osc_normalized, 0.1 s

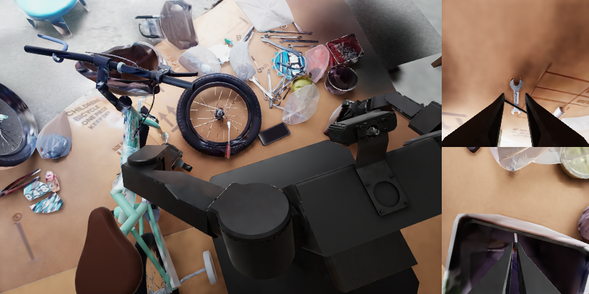R 291 -460 95, 19 27 -94, 82 -58 0, 7. L 365 395 21, 11 10 -99, -67 74 0, 36. Camera 36 256 1075, 29 -10 -95, -31 -95 0

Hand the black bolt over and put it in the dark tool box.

[-0.001, -0.004, -0.028, -0.004, -0.002, 0.004, 1.00, -0.001, 0.001, -0.007, 0.000, 0.000, 0.000, 0.25]
